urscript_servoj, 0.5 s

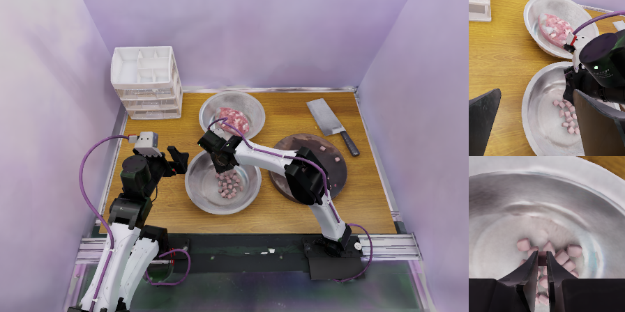R joints 55 126 101 -42 15 29, 299 86 53, 42 17 -89, 39 -92 1, 9. L joints -11 30 36 -19 4 -17, 251 236 247, 94 -25 -25, -17 -94 30, 86. Camera -169 45 965, 50 -1 -87, -1 -100 0
servoj([0.9675, 2.2043, 1.7699, -0.7325, 0.2636, 0.5104]) # right
rq_move(227) # right
servoj([-0.1923, 0.5273, 0.6241, -0.3388, 0.0717, -0.2986]) # left
rq_move(0) # left

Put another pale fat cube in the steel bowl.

servoj([0.9665, 2.2066, 1.7760, -0.7420, 0.2571, 0.5124]) # right
rq_move(147) # right
